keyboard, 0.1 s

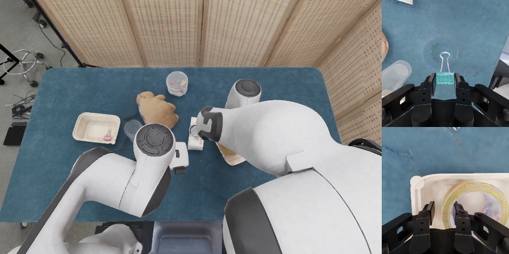R 162 805 305, 2 100 0, 41 -1 -91, 29. L -121 686 124, -17 99 1, 15 4 -99, 28. Camera 856, 0 93 37, 100 0 0

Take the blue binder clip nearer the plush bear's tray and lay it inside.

R> r4 x1 L> a8 r8 w5 q2 x28
